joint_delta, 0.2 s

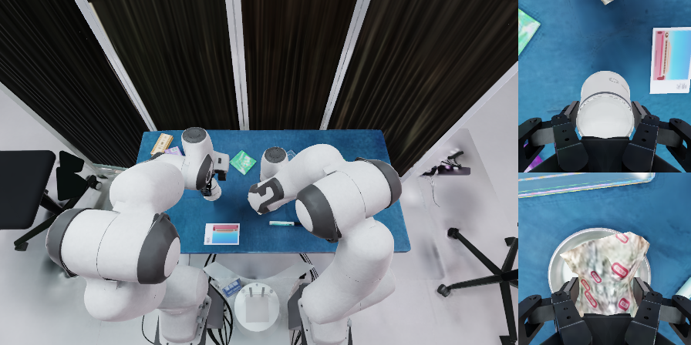R joints 22 13 3 -148 -2 162 41, 406 -53 49, 2 1 -100, -85 -53 -3, 61. L joints -1 -11 -9 -155 -3 144 38, 394 181 153, 0 0 -100, -100 1 0, 58. Camera -119 -9 1199, 48 0 -88, 2 -100 1

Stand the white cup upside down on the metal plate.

R502530489519486514505499 L500500500500500500500501
